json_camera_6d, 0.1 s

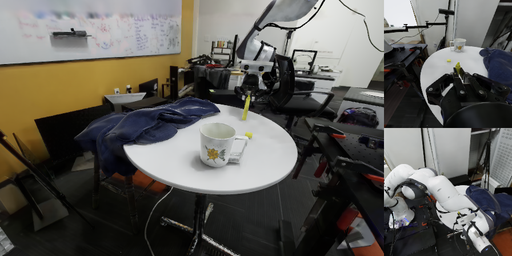R 231 -112 688, -31 68 -66, -95 -18 25, 15. Camera 282, 4 -89 -45
{"arm": {"position": [0.231, -0.112, 0.688], "rotation": [-0.053, -0.707, -0.705, -0.950, -0.182, 0.253], "gripper": 0.015}}

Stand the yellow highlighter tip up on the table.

{"arm": {"position": [0.224, -0.108, 0.693], "rotation": [-0.068, -0.702, -0.709, -0.944, -0.184, 0.273], "gripper": 0.050}}
